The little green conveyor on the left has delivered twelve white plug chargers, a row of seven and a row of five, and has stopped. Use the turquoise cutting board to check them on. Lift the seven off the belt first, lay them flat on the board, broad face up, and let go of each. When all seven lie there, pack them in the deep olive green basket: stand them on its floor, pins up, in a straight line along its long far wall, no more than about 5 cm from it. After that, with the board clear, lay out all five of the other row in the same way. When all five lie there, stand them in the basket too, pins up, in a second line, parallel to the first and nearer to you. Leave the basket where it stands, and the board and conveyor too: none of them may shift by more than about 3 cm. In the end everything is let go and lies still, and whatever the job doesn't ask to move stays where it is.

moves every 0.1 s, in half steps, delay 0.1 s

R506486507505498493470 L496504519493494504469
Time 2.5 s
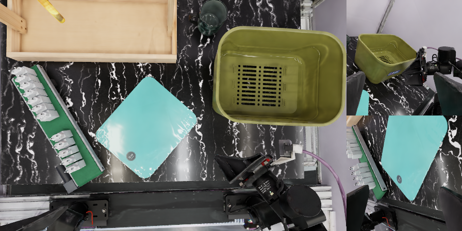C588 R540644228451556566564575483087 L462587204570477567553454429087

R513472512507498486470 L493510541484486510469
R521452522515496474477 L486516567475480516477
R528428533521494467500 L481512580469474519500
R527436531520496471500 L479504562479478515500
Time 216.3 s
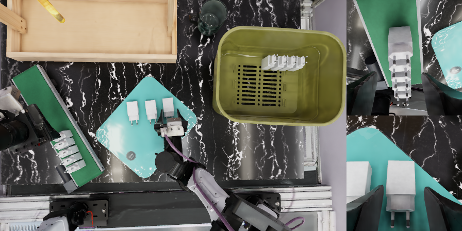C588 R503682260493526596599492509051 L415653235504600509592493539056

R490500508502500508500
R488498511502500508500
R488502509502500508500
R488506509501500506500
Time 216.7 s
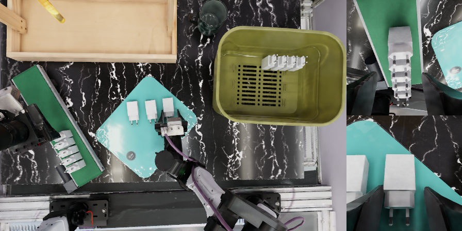C588 R504684260493526596599493509051 L415653235504600509592493539056

R486506509504500507500
R490506508
R493506508
R495504505
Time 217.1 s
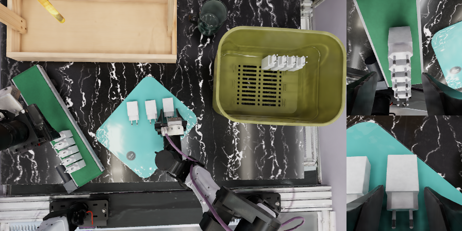C588 R503685261493524597600496508051 L415653235504600509592493539056

R497504503
R497504503
R497504503
R497504503
R497504503
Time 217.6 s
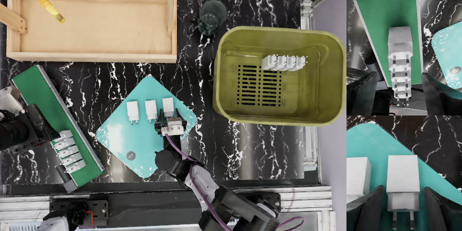C588 R502685261493524597600497508051 L415653235504600509592493539056

R498504500
R498504500
R500504498
R500504498
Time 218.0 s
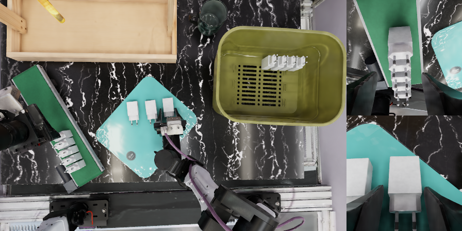C588 R502685261493524597600497508051 L415653235504600509592493539056

R500504498
R500504498
R502504498
hold
hold
hold
hold
R502504500
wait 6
R500502498498500498477
R500502498498500498477
R503502497498500498483
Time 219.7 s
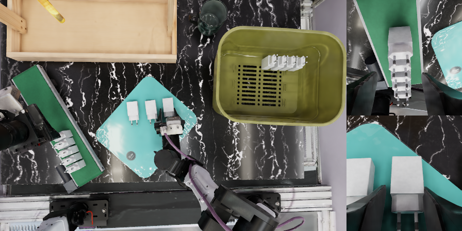C588 R501685261492524597600497509036 L415653235504600509592493539056

R506500499500502498492
R506502499500502498492
R506500499500500498492
R506470499499502496490
R508442498
